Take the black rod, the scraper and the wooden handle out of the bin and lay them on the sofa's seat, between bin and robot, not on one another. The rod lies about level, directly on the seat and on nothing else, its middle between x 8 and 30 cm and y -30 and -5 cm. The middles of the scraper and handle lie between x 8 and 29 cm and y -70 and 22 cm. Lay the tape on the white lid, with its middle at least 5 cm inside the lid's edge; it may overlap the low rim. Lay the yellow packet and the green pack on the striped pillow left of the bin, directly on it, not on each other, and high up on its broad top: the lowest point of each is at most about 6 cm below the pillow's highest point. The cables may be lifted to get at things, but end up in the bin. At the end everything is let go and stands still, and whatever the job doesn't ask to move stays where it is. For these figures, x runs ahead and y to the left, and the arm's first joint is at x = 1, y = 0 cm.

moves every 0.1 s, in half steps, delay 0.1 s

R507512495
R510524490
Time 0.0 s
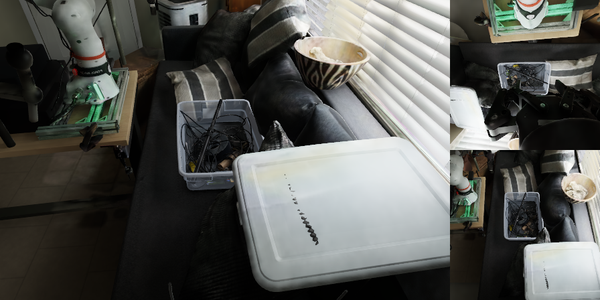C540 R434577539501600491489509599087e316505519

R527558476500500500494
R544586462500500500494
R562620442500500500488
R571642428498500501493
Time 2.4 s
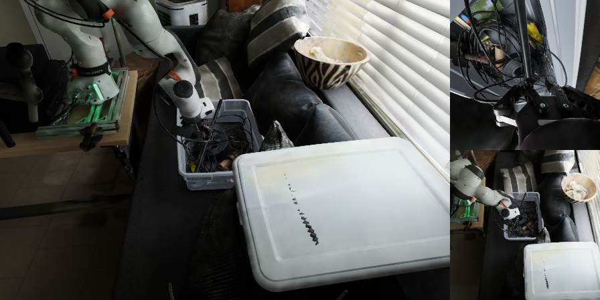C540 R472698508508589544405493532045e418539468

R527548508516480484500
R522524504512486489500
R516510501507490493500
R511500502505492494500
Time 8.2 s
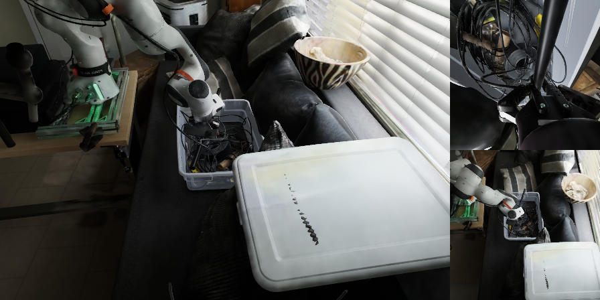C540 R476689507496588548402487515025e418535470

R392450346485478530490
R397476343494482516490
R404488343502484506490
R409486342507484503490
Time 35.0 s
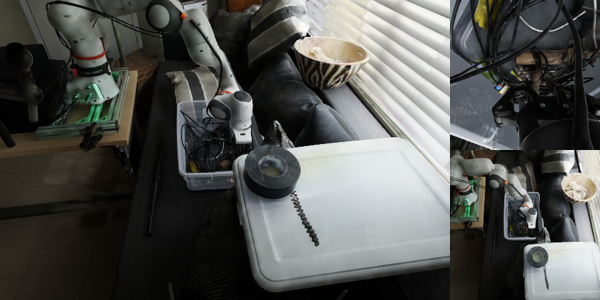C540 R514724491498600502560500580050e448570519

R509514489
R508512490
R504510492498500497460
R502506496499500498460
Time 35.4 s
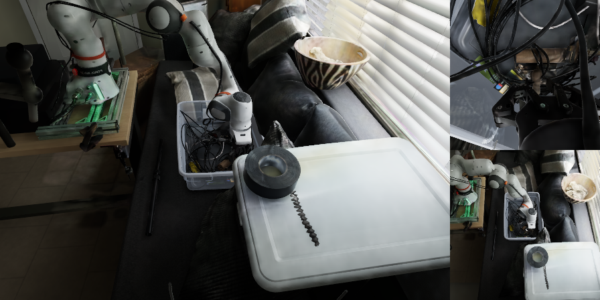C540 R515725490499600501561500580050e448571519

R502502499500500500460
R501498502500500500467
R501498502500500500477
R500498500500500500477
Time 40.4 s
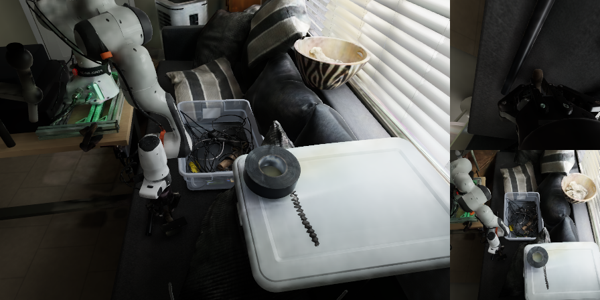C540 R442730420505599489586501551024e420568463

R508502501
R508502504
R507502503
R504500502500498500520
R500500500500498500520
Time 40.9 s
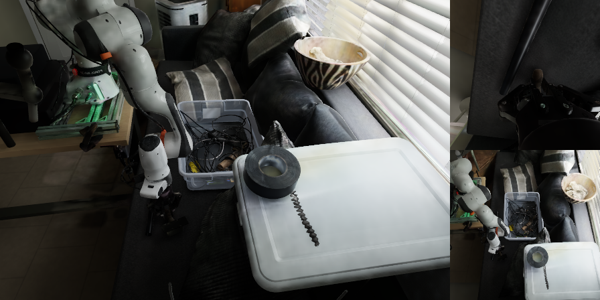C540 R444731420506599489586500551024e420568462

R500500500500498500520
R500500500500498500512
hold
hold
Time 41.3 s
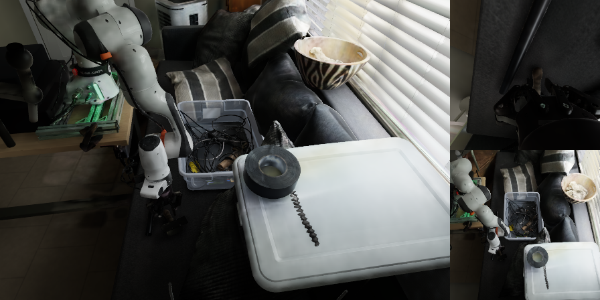C540 R444730420506599489586500551044e420568462

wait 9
R498486501
R498472501
R498432501500498500500
R500392503
R497342507500476503500
R492306513500458507500
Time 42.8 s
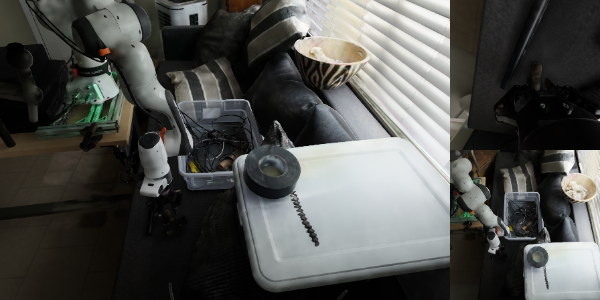C540 R445725418507599488585500553044e419562463

R488288525501444509500
R483282539502440510500
R499304579501438512505
R516328613497436510505
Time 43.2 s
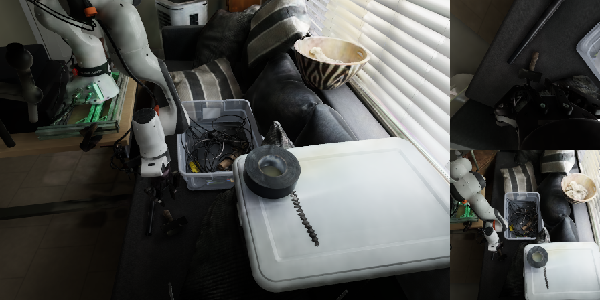C540 R448699416509599487567503574044e417540467

R541380652496436508506
R556424673493436507500
R565458677489436505500
R569478671485436503500
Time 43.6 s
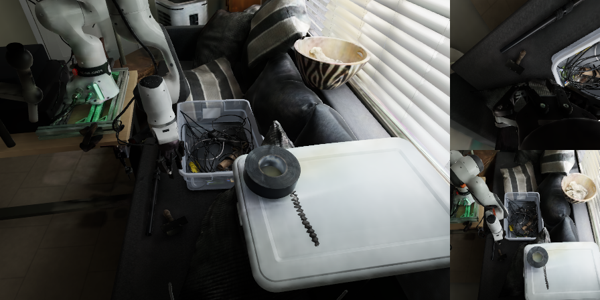C540 R457682436511599489538506592049e418523480

R571486663485436503500
R572486658484436501500
R574484651484436501505
R573484646482436503505
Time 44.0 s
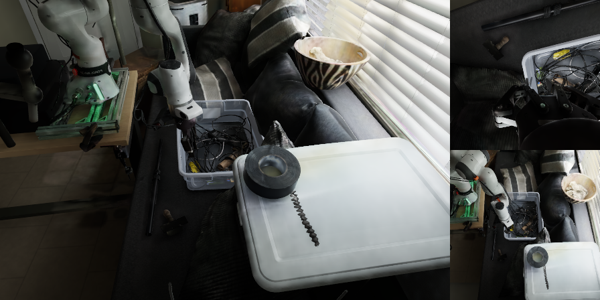C540 R471681463515598487504512599050e426521494

R573490642480436502507
R576494640478438503500
R575530624477438502500
R577566607477438502500
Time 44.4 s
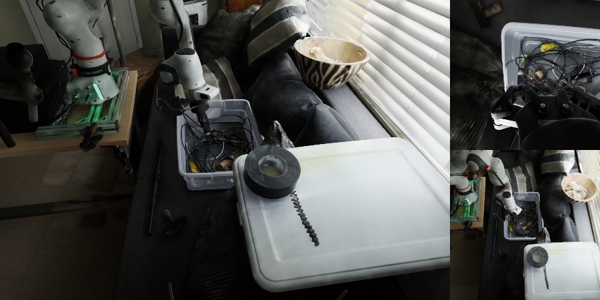C540 R483681487519597486470519594057e433523512

R566616559474440501500
R555656515474440501500
R541668481474444501500
R534666464476448500500
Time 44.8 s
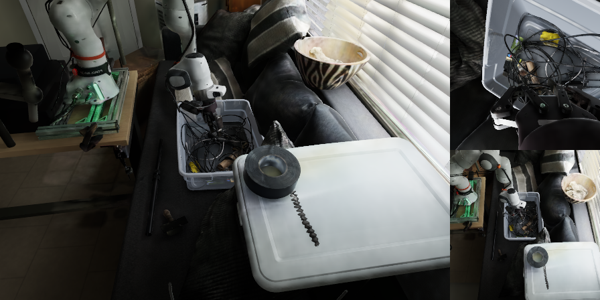C540 R490695502522596484442527577057e441536526

R532640465480458499500
R535612473483466497500
R533578481488480496500
R530554484490488497500
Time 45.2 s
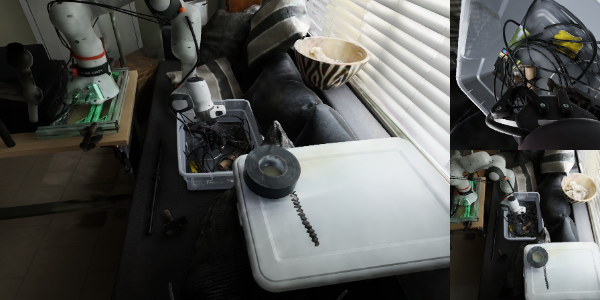C540 R492716499525595481427531561057e448558526

R522532487493494497500
R518518487494496499500
R511506488
R511500488
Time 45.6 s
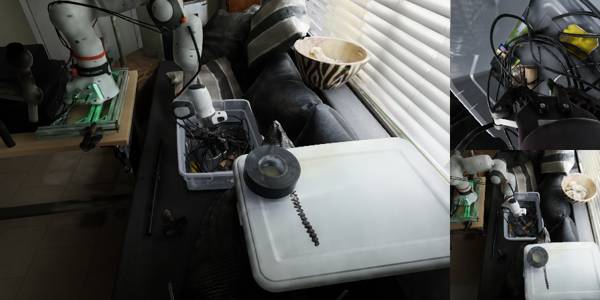C540 R494723498526595481425533558057e448565526

R512496489
R512494489
R510494490
R509496491
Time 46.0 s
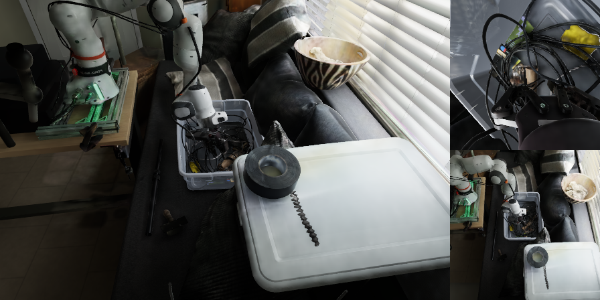C540 R494723498527594481425533558057e448566526

R505498497
hold
hold
hold
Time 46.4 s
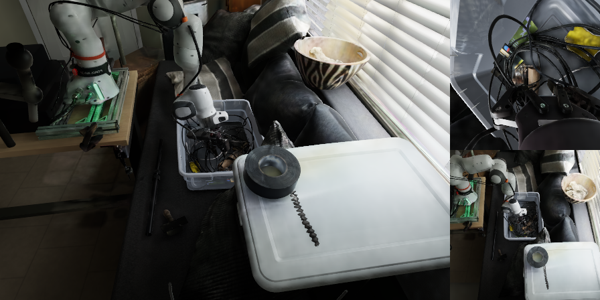C540 R495722497527594479424534556057e448566527

hold
hold
hold
hold
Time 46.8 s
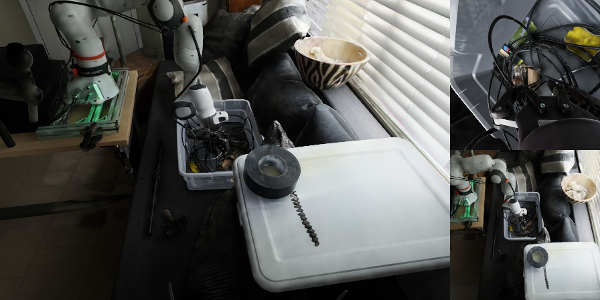C540 R495722497527594479425534556057e448566528

hold
R506510498
R509520496
R517538493
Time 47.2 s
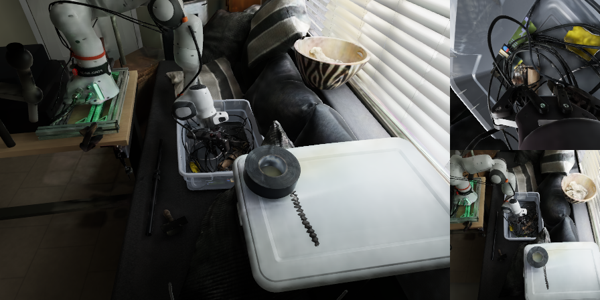C540 R495723497527594479425534557057e448567528

R522550489
R522552489
R519548489
R514536492
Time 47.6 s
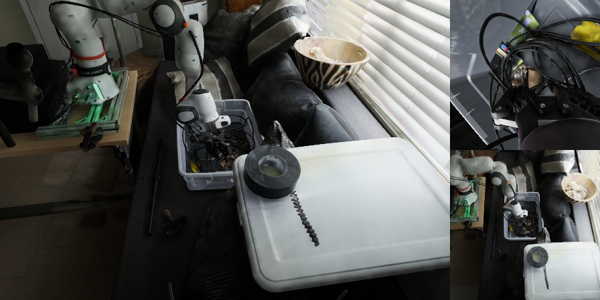C540 R497728496526594479425533557057e448572528

R510526493
R507514495
R502508496
R500504497
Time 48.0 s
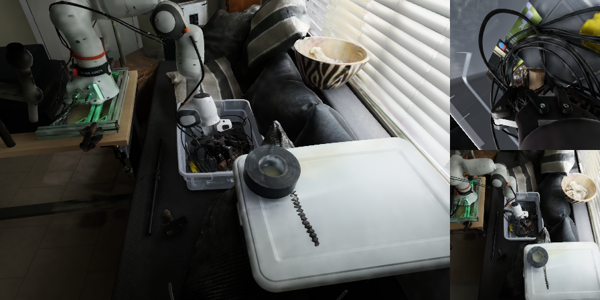C540 R499732495527594479425534556057e448576527

R500502497
R500502497
R500502497
R499502498502500499460
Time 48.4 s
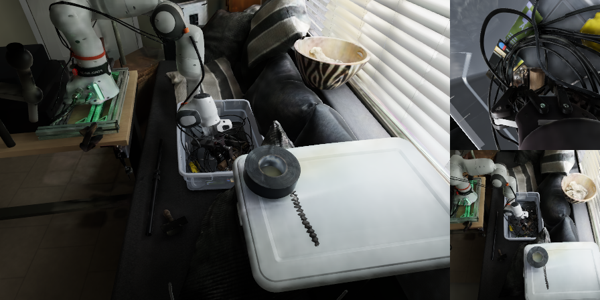C540 R499732495527594479425534557057e448576527

R498502501502500499460
R500502503502498499460
R501502504502498499461
R501502504502498499461
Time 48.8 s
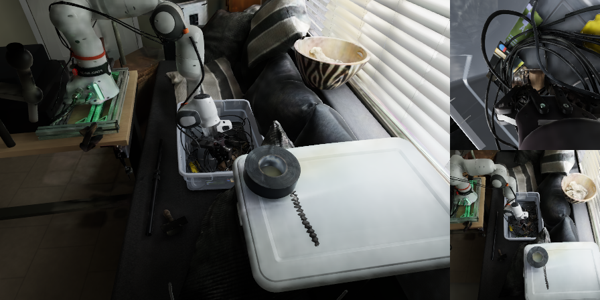C540 R499732494527594479425534557039e448576526

R501502504502498499461
R501502504
R499502506
R499502506
R499502506
R499502506
R499502506
R499502506
R499502506
R499502506
R499502506
R499502506
R499502506
R499502506
R499502506
R499502506
R499502506
R499502506
R494490499
R490480492
R483458483
R477436474
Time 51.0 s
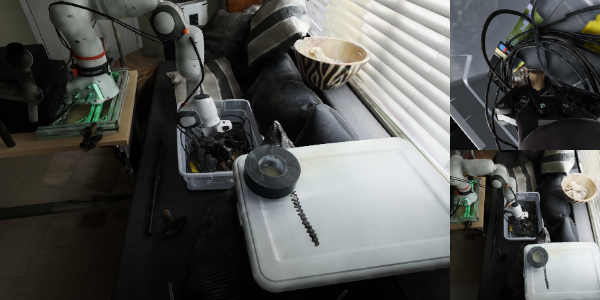C540 R499732494527594479425534557039e448576526

R476392480
R479352491
R481312501
R480286509500498503490
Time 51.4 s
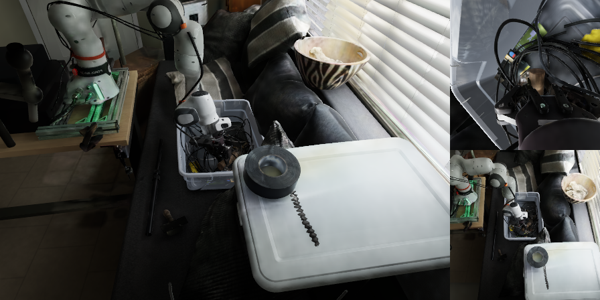C540 R499723490528594479426535558039e448567522

R470274506499504506490
R461272500499508508490
R437292466498512511490
R415318435498516511490
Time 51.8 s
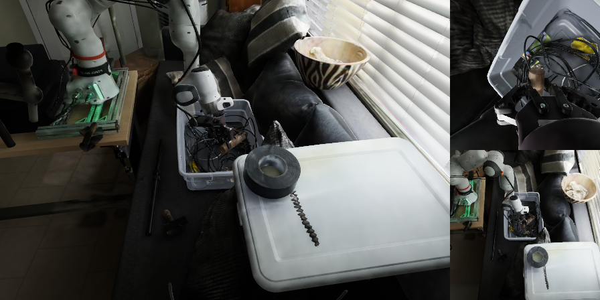C540 R501695488528594478428535560039e444543522

R392374398499518508490
R380422371499516508490
R378464358500516507490
R384484349499514506490
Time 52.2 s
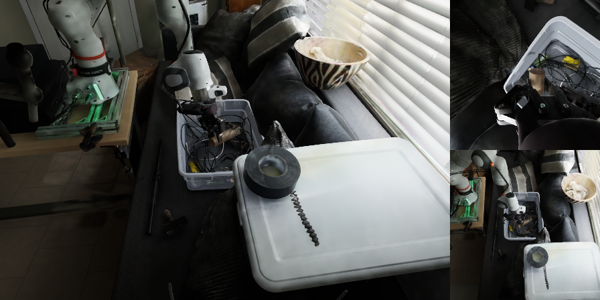C540 R489678472522594474433533566039e436525517

R394488349500514503490
R405488354498514501490
R410488358497512500490
R418488359496512498490
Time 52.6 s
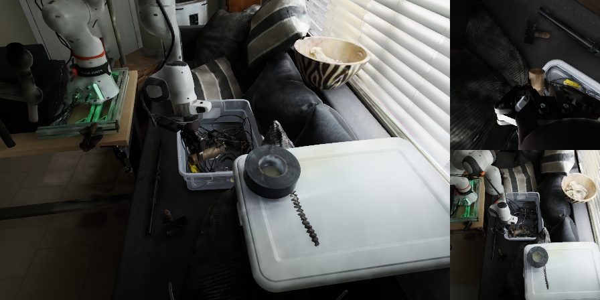C540 R472679446515595472439531573039e431524500

R425490355496512498490
R429494350494512499490
R429500347496512498490
R429506347496512498490
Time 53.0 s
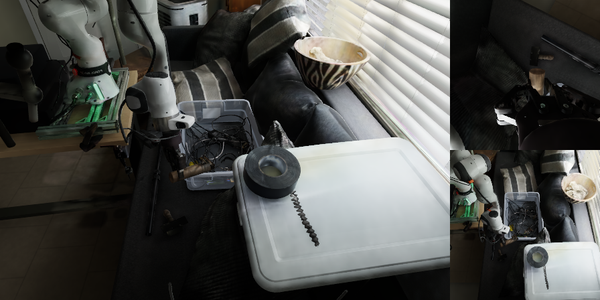C540 R459679426512595470445532577039e425525487

R429508347499512496490
R430510344499512496490
R434526346501512494490
R436540347501510494490
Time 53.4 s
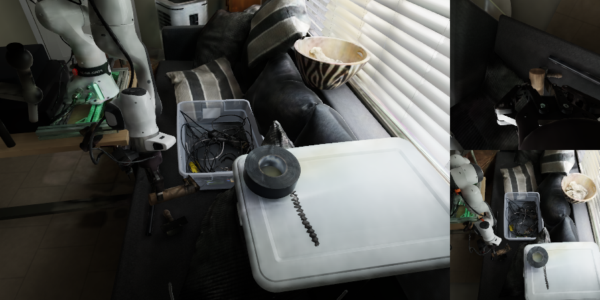C540 R443680399510594468453533582039e413530470

R450580366500510493490
R461612381501510492490
R482648412501510492490
R500670434500510493490
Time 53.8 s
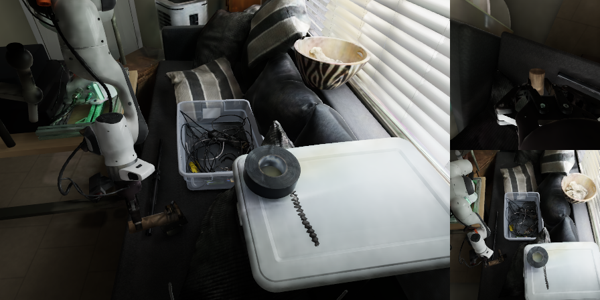C540 R431690379510594469461533586039e401541456

R513668452498510494490
R522658462498510494490
R526628467497508492490
R523604467497508492490
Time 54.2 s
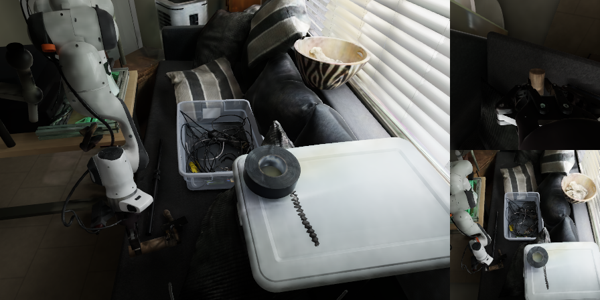C540 R428715374510595470465532588039e399565449

R519572467497508495490
R515550470497506495490
R516528477498506497490
R517516483499506496490
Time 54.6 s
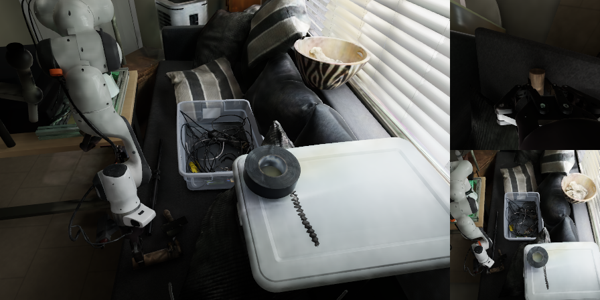C540 R428728372510594469466533588039e397579449

R516504489
R516498491
R515496494
R515498497
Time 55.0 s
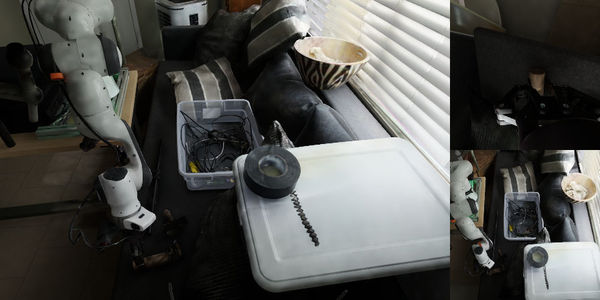C540 R429730370511594468467534588039e396582449

R515498497
R513498498
R509498499500500500519
R504500499498498501519
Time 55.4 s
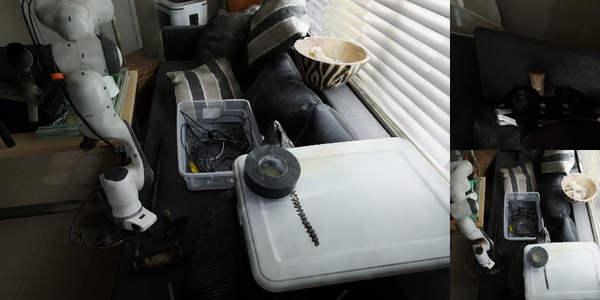C540 R430729370512594468470534589039e396583450

R500500500498496501519
R500500500498498501512
hold
hold
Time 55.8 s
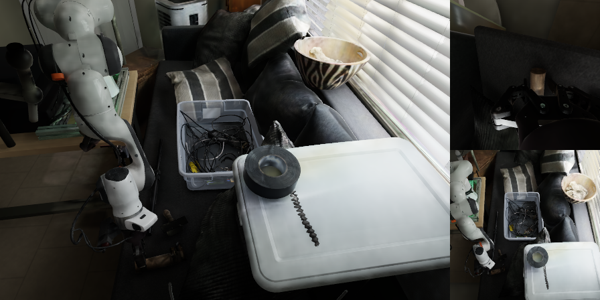C540 R431729370512594468470534589058e397583450

hold
hold
hold
hold
hold
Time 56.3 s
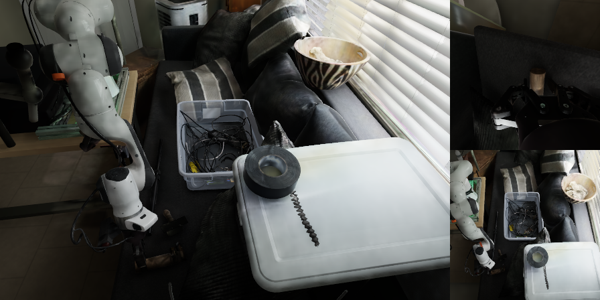C540 R431730370511594468469534589057e397583450

hold
hold
hold
hold
hold
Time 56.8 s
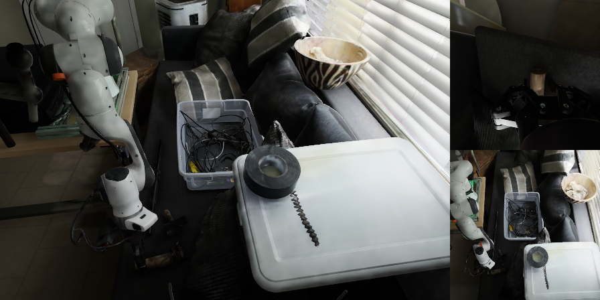C540 R431729370511594468469534589057e397583450

R497488507
R496474512
R493436525
R489400540
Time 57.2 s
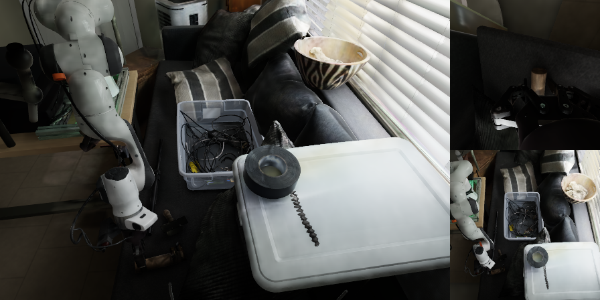C540 R431729369512593466469536588057e397581450

R492352555507504503500
R497318566510508503500
R505300584511510505500
R510296601511512505500
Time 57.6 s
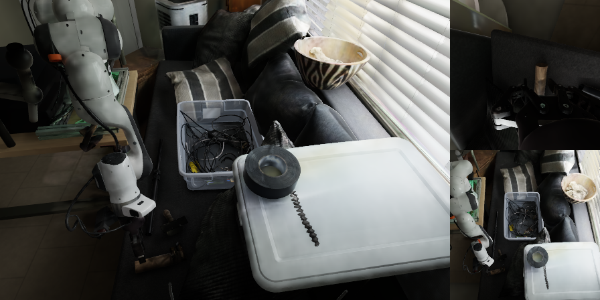C540 R432716370513593464469538587057e400569450

R518318634511512505500
R524344659512512504500
R535390686512512504500
R540424699510512503500
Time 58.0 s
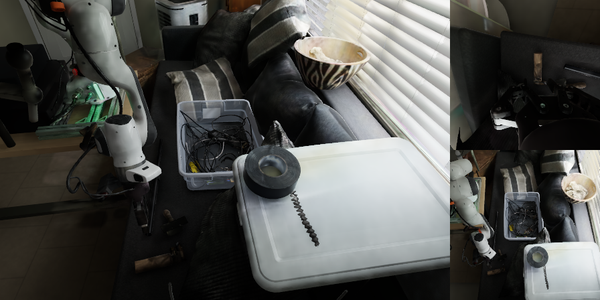C540 R439687383511593465473536589057e408540460

R545456703507512503500
R548474701507512503500
R550484697506512501500
R550484690506512501500
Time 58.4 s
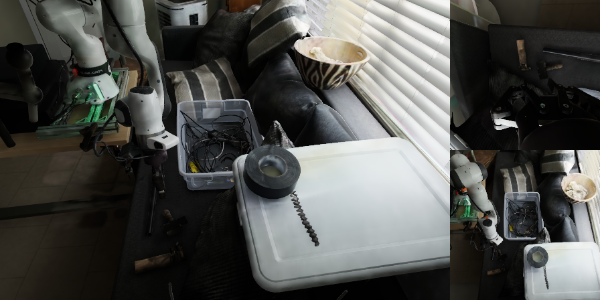C540 R449682410508594467478534591057e421529478

R548484684504510502500
R547482682504510502500
R549480681504510502495
R549482681506510501495
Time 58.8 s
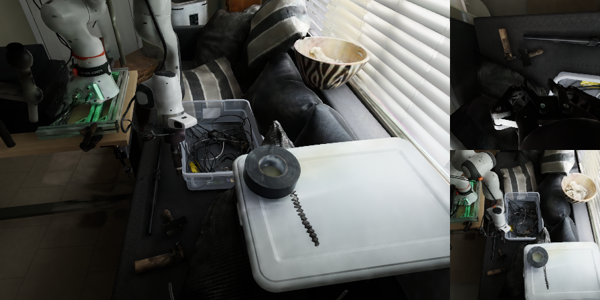C540 R458682434507594467482534592057e432528496

R547484682507510503495
R546488680508512504500
R544520664508512504500
R543550648506512505500
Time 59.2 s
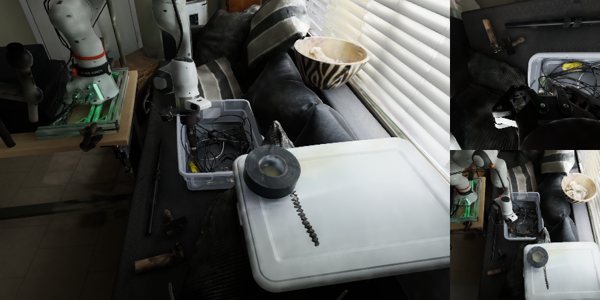C540 R471682463506594467486534593052e438528522

R530602584505510504500
R519646521503510505500
R508668473503508505500
R503672449502506503500
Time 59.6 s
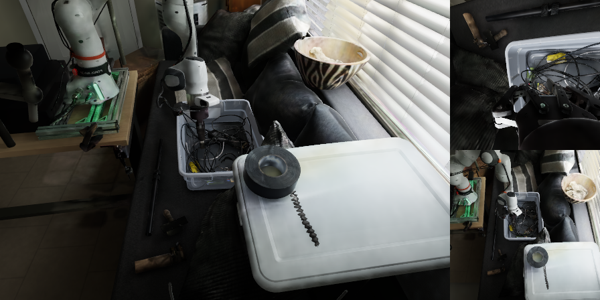C540 R476692478504595468489532594052e441536534

R506650452
R510626466
R513594484
R515568497507498500500
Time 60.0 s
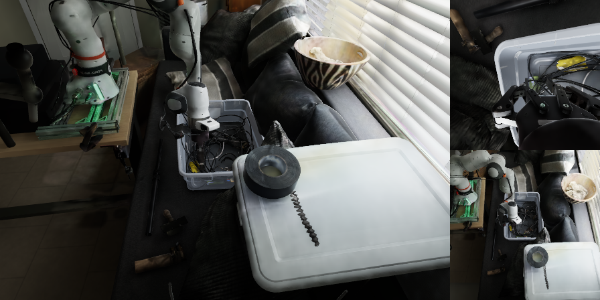C540 R475713469502594467492534594052e447555527

R513544505507498500500
R510530510507498500500
R506520513506498501500
R503514515507498503500
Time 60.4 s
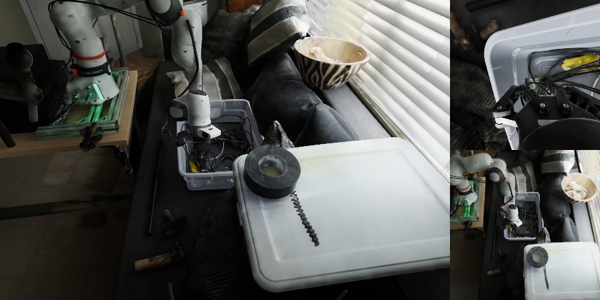C540 R476719468503594466492534594052e448562525

R500512514507498503500
R499512516507498503500
R498512514507498503500
R496512515507498503500
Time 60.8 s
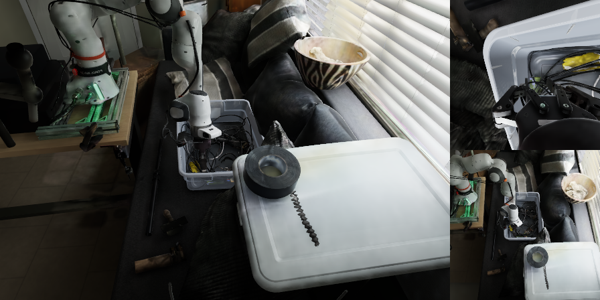C540 R477719468503594466492534594052e448563525

R496512512507500503500
R496508508
R498504504
hold
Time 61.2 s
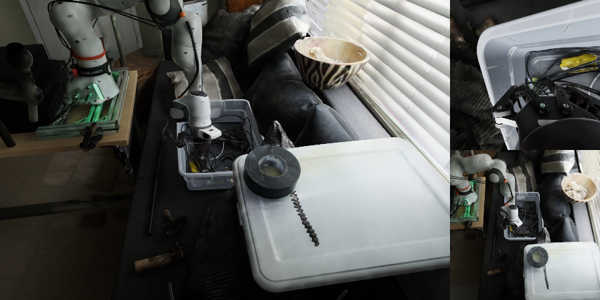C540 R476720469503595469491532594052e448563524

hold
hold
hold
hold
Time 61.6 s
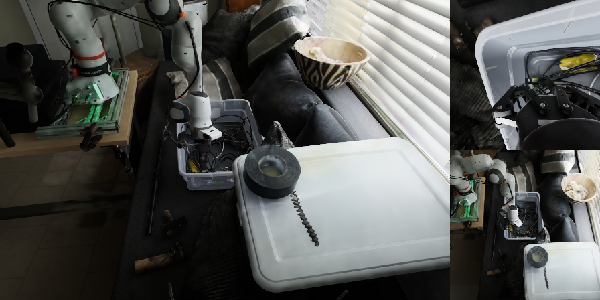C540 R476721469502595469492531595052e448563523

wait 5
R502510496
R503524490
R510540486
R514556478499498498500
R519562475
